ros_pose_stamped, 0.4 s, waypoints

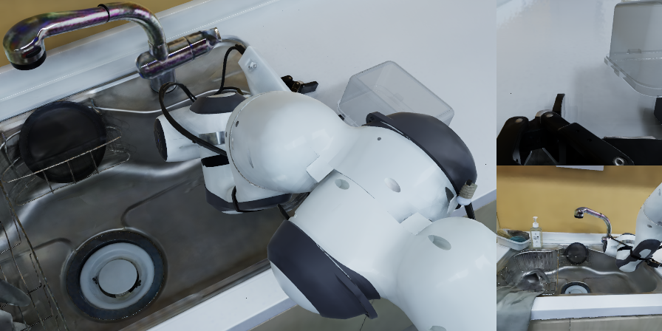R 672 -176 300, -2 -97 -25, -100 3 0, 88. Camera 91 341 1153, 50 -30 -81, -51 -86 0
pose: {position: {x: 0.6716, y: -0.1760, z: 0.2998}, orientation: {x: 0.552, y: -0.567, z: 0.428, w: 0.437}}
gripper: {position: 0.0877}

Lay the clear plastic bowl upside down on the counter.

pose: {position: {x: 0.6608, y: -0.1140, z: 0.3562}, orientation: {x: 0.590, y: -0.603, z: 0.373, w: 0.386}}
gripper: {position: 0.0882}
